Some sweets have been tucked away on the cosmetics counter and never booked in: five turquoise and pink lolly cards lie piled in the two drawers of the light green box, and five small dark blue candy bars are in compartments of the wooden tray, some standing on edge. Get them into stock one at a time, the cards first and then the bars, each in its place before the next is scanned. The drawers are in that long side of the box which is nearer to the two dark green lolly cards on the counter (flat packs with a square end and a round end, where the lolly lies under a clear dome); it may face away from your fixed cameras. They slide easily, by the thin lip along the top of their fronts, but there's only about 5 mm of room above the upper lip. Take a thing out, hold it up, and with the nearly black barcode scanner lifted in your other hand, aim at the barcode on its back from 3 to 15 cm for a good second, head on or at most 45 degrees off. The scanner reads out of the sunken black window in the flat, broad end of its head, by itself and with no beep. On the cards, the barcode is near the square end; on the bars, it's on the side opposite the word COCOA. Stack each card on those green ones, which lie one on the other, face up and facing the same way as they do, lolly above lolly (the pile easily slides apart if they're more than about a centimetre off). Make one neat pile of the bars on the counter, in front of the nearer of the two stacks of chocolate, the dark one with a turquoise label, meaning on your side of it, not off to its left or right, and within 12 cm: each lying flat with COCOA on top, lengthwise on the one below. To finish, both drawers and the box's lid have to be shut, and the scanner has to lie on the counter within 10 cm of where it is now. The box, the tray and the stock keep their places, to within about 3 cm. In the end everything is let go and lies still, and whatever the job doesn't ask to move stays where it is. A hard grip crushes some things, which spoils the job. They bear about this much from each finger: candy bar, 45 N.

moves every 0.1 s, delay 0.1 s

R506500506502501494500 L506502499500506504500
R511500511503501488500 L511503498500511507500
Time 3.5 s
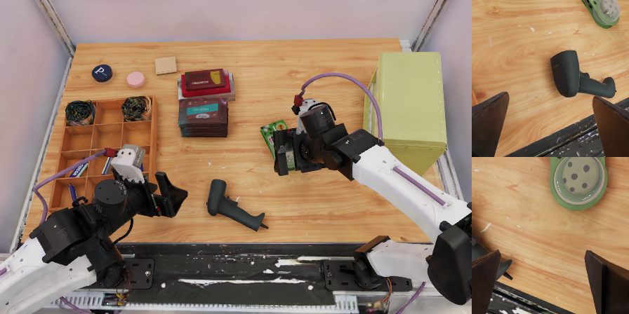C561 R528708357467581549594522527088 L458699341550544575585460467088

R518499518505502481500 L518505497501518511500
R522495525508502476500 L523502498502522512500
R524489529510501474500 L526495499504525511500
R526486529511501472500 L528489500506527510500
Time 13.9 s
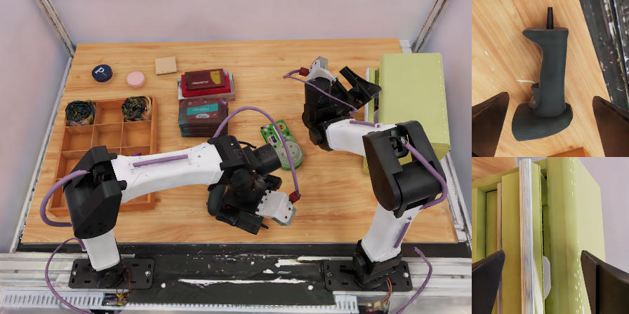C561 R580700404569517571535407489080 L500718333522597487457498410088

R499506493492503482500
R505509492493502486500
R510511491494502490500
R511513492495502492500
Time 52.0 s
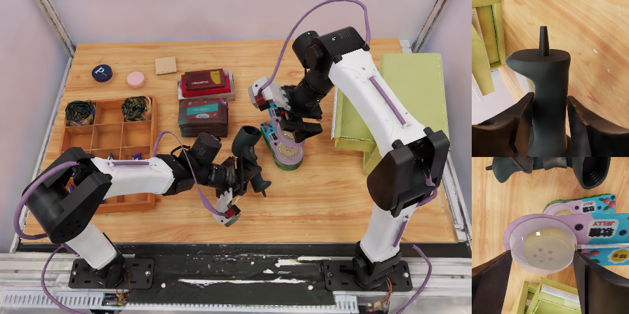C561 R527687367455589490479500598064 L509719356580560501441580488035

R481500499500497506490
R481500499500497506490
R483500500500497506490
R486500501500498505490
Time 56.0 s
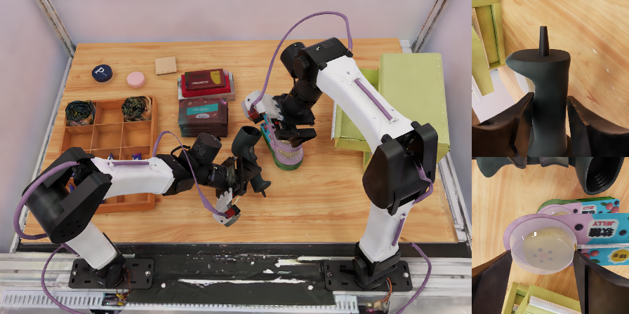C561 R528698371465593490471499596064 L509719356580560501441580488035

R523545520504496483490
R511543517504495484490
R498538513505495485490
R495533507504495488490
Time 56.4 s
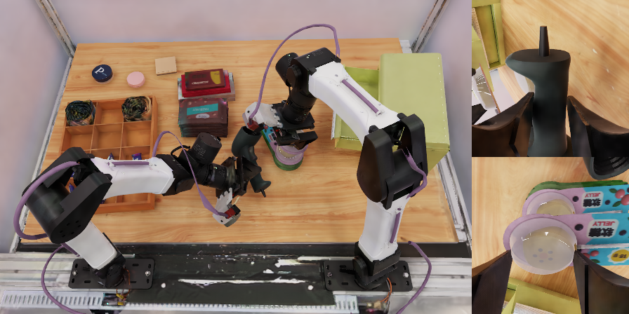C561 R532709376478597493469500595064 L509719356580560501441580488035

R496530503503496492490
R503522501501499494490
R507516502500501495490
R507511501500501496490
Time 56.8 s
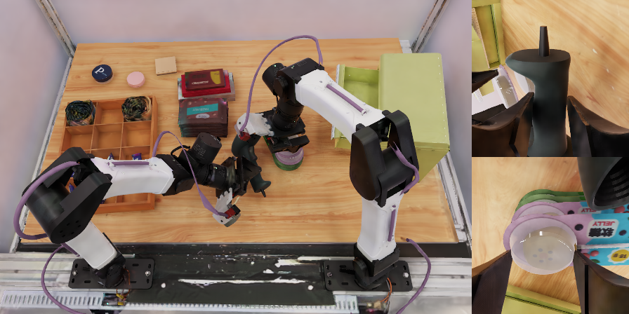C561 R528714376482598495464498593064 L509719356580560501441580488035

R507510500499501496490
R508515499499501496490
R508521498499501496490
R507519498498501496490
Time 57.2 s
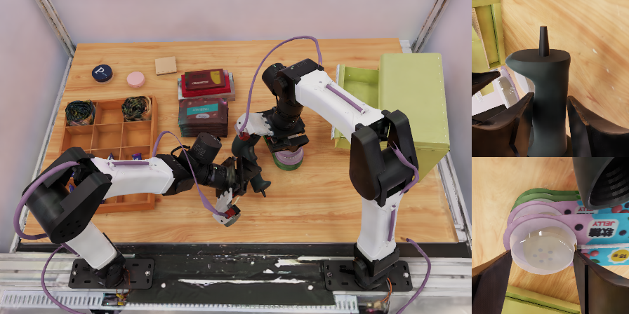C561 R529716376483598495465498593064 L509719356580560501441580488035

R505514499499500497490
R504508501
R504506500
R504506499
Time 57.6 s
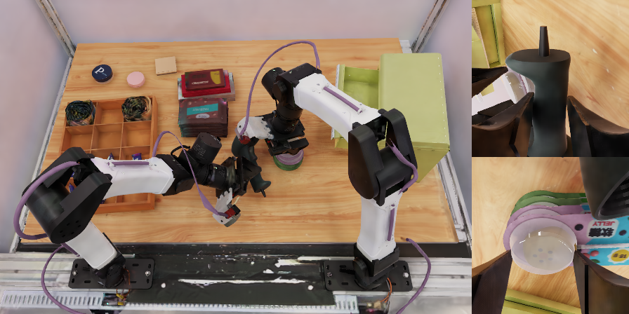C561 R529718377484599495465499594064 L509719356580560501441580488035

R505506498
R504505498499500498525
R503504498499500499525
R502502499499500499522
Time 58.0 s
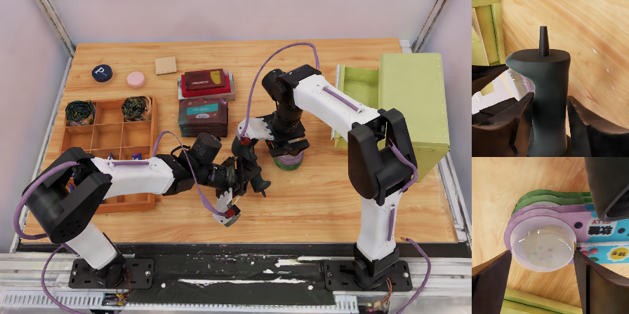C561 R530719376485599495465499594086 L509719356580560501441580488035

R501502500
hold
hold
hold
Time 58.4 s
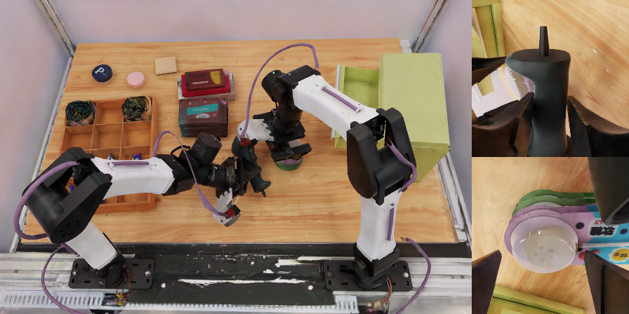C561 R530720376486599494465500594087 L509719356580560501441580488035

R501486500
R501474500
R503466509506506499500
R507463516511511498500
R512470521514517496500
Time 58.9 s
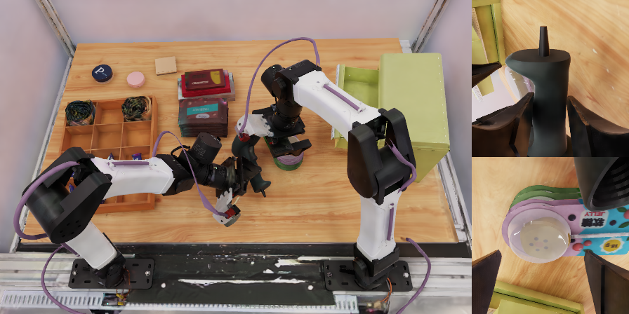C561 R530715379486599498467497594087 L509719356580560501441580488035

R515471524517520495500
R514470530521522496500
R513469534524523496500
R512470537527523497460
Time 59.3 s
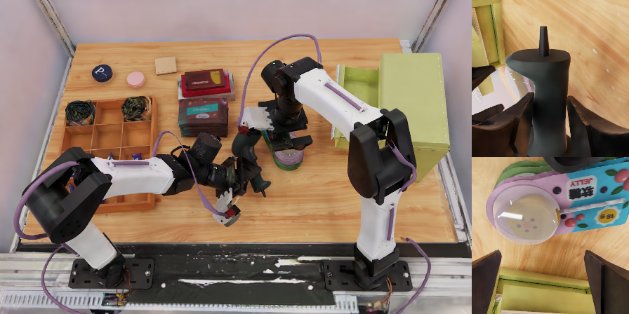C561 R534713383495599509482490598087 L509719356580560501441580488035

R512471537528523497460
R512473537528523496460
R512475535527523496460
R512478533526523495461
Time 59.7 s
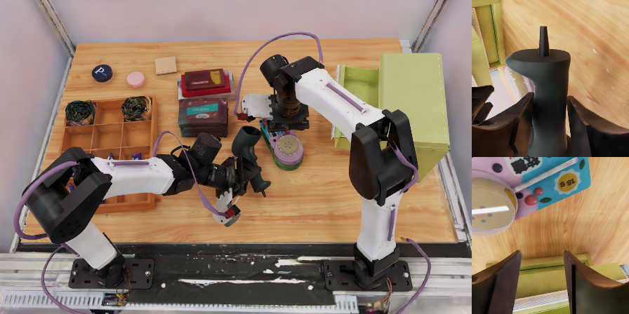C561 R538710392506595529500471596030 L509719356580560501441580488035

R513481532526524495476
R513484532526524494500
R512487532526524493500
R511491532525523493500
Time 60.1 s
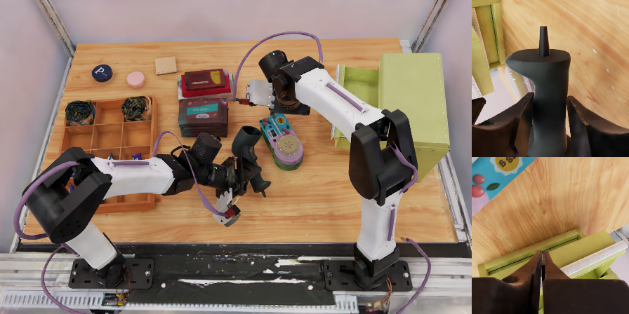C561 R543706399520587545516452586002 L509719356580560501441580488035

R509491531525523493500
R508487532526523493500
R507483533527523493500
R507480535529523493500
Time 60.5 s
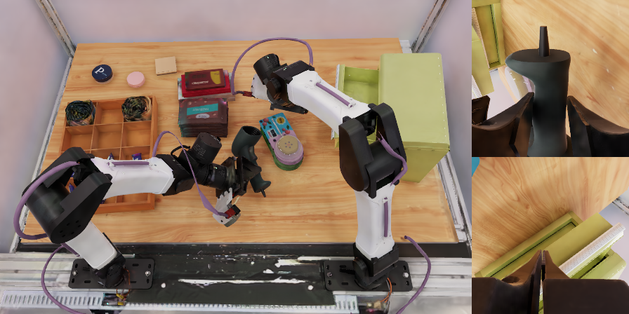C561 R547709406537577552526438574002 L509719356580560501441580488035

R508480533529523493500
R509481531529523493500
R509481530529523492500
R510481529529523492500
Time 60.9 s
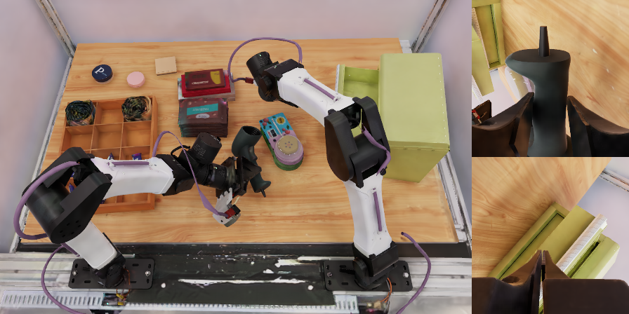C561 R549709414553563557532423555002 L509719356580560501441580488035

R511481528529523492500
R513481525529523491500
R516480522528524491500
R520481519527524490500
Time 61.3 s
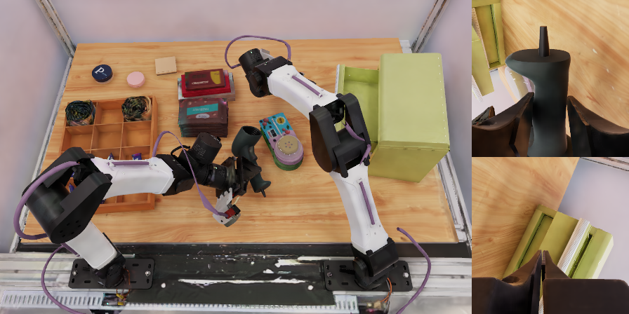C561 R549709423567547558535412531002 L509719356580560501441580488035

R522483515527523489500
R526489509525521489500
R527494505523519489500
R521491502518513491500
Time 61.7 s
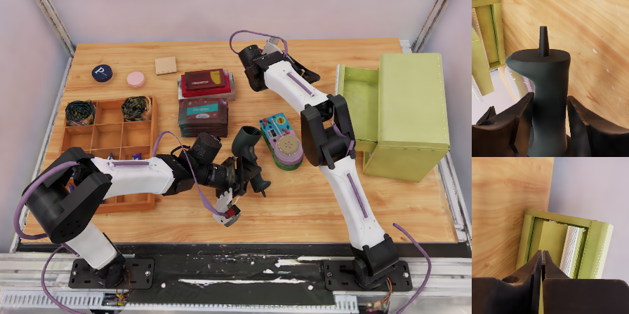C561 R555711428580531551532406508002 L509719356580560501441580488035

R513486501514509493500
R516483498511505495500
R521484496510504496500
R533486493508503497500
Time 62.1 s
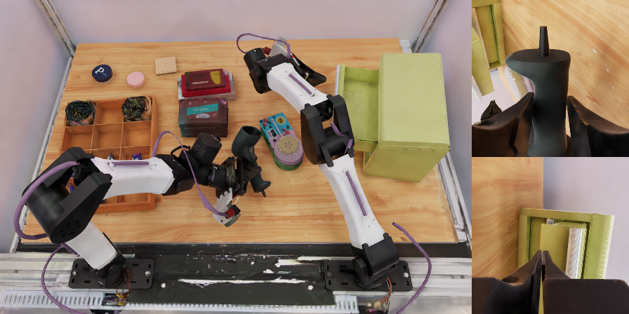C561 R559715427584526548527404504002 L509719356580560501441580488035

R541473497511503499500
R544462501515502501500
R543459504517501502500
R541463504516500502500
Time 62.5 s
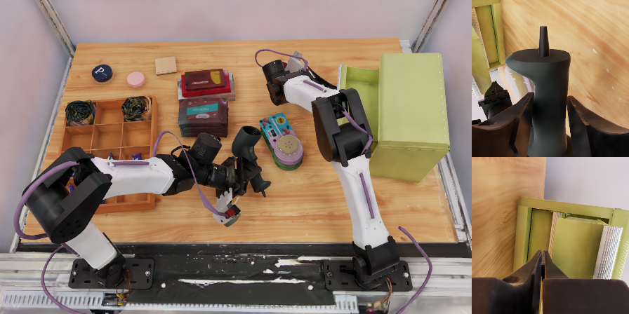C561 R574719422585525545525403506001 L509719356580560501441580488035

R538464504515501501500
R530465506514501501500
R524465506513500501500
R520466505513500501500
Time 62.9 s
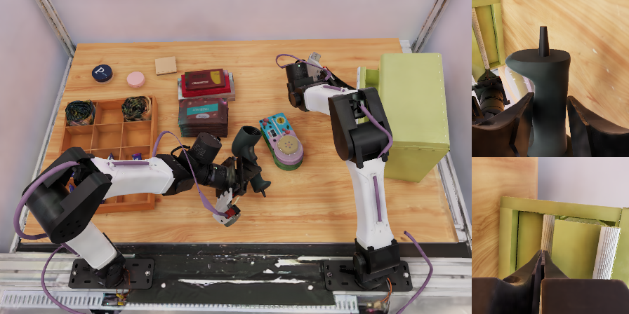C561 R585719421586524545525403504001 L509719356580560501441580488035

R517467503512500501500
R516467503512500501500
R514467504511501501500
R512467504511500502500
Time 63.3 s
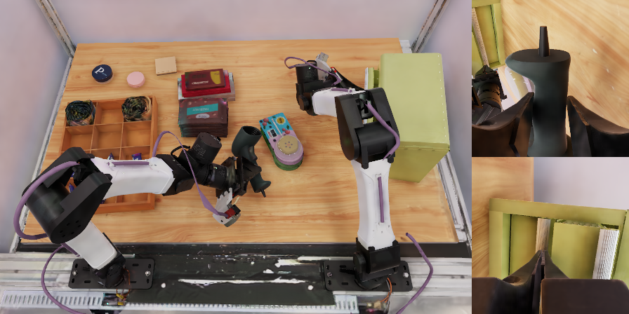C561 R589719421586523546524403504001 L509719356580560501441580488035

R510468503511501502500
R510468502511501501500
R511468502511501501500
R511468501511501501500
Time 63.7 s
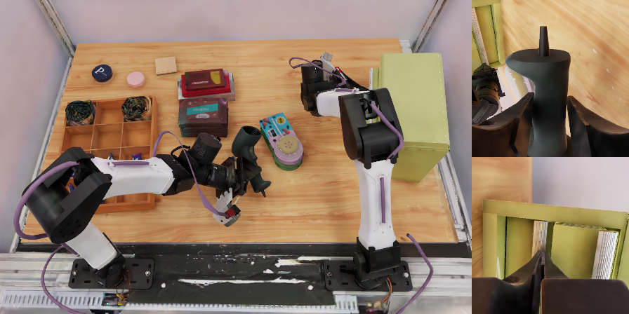C561 R591719421585523547525403503001 L509719356580560501441580488035

R510468501511502501500
R510468501510502501500
R509469501510503500500
R508469501510503500500
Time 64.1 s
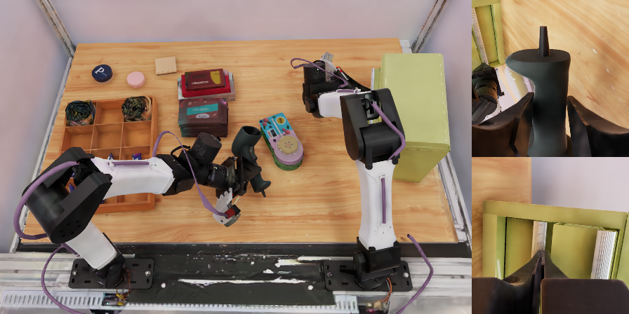C561 R592718421584524548525403503001 L509719356580560501441580488035

R507469501510503500500
R507469500510503501500
R506471500509503500500
R504474500508503500505
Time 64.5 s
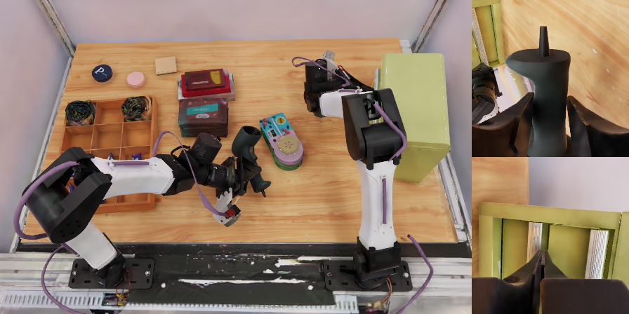C561 R594714422585522548526403499001 L509719356580560501441580488035

R501486499505502500505
R497502499
R497508499
R497508499
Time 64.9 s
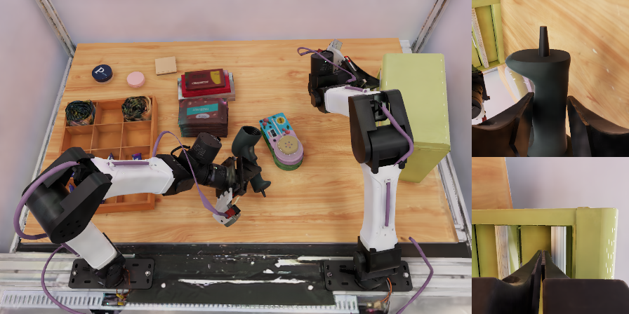C561 R595709422585520548526404492002 L509719356580560501441580488035

R497508499
R498508499
R499508499
R499508499
R499507499
R499507500
R499506501
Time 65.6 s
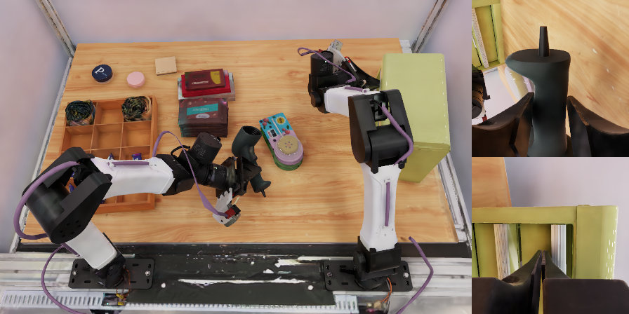C561 R595709421586519547525404492002 L509719356580560501441580488035

R498506502
R498504502
R498502503
R498501503
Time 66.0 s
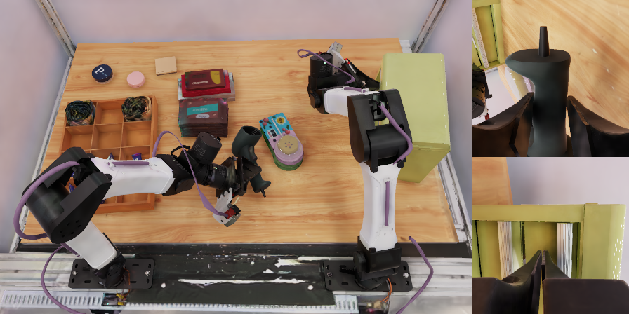C561 R595710421587519546525403494002 L509719356580560501441580488035

R498500503
R498500503
R498500503
R498500503
R499500503
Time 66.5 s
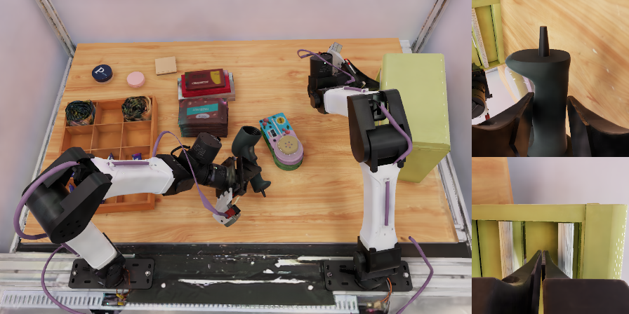C561 R595711421586520546525403494002 L509719356580560501441580488035

R499499502
R499499502
hold
hold
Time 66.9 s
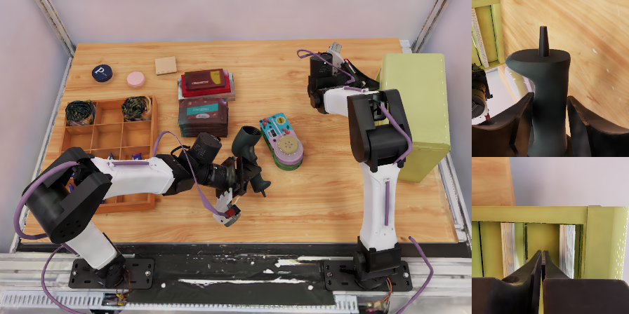C561 R595711421586520547526404494002 L509719356580560501441580488035

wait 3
R494501501
R487502503
R482504504
R480505502
R487512498499502499540
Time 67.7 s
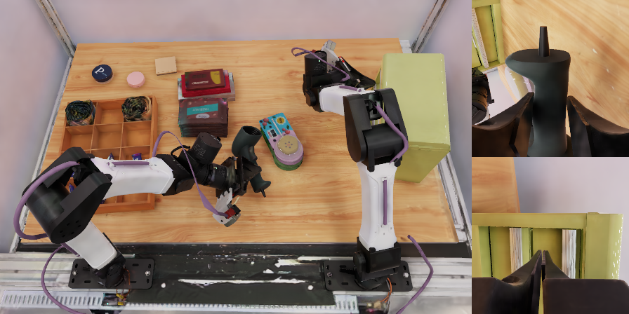C561 R589711424584521550528404494002 L509719356580560501441580488035

R495517495499504498540
R501522493499504498540
R503524493500505498514
R504514494501504498509
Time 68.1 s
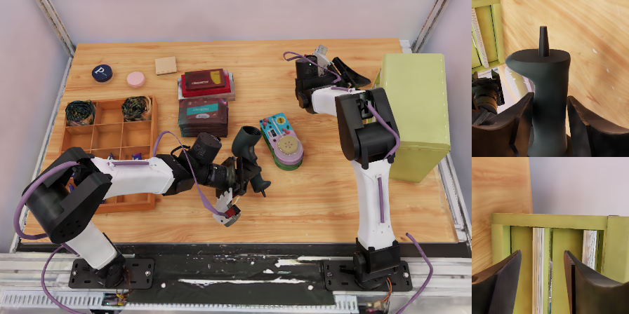C561 R587718425584522550527404497053 L509719356580560501441580488035

R503505495503504498500
R510497494504504498500
R516495492504504498500
R523497490502504498500
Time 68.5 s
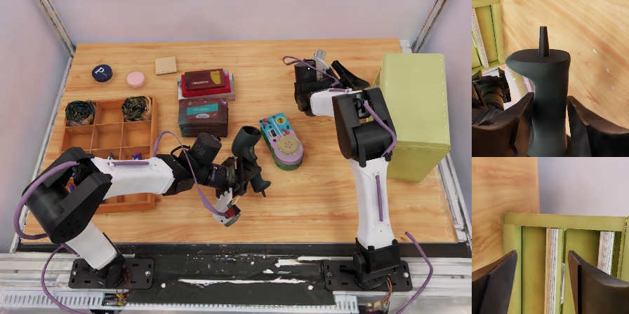C561 R587720425584522550528404495054 L509719356580560501441580488035

R527497488500503498500
R525494490501503498500
R518491493502502499500
R512488496503501499476
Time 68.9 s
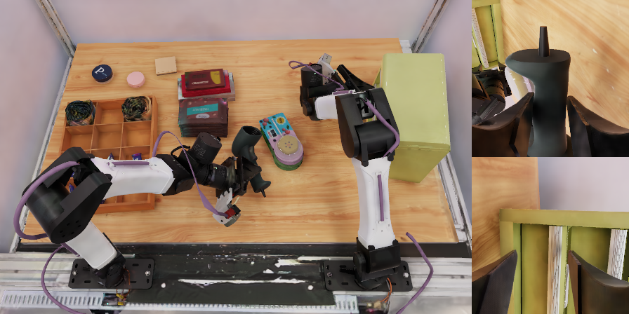C561 R592723422585521548526404496054 L509719356580560501441580488035

R509487496503501499476
R509488496502501499460
R508491495501500500475
R507494495500500501483
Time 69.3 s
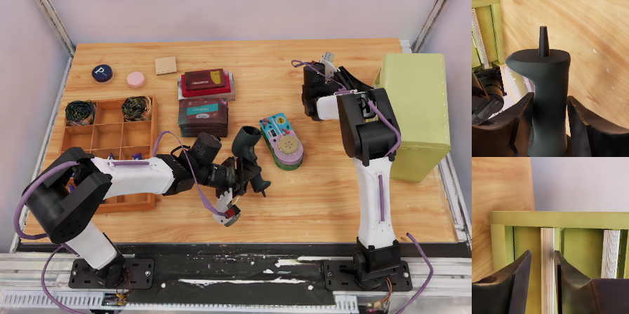C561 R592720423586519548525403493015 L509719356580560501441580488035

R507499494499500501493
R507499494499500501493
R507499494499500501493
R507502494
R506505495
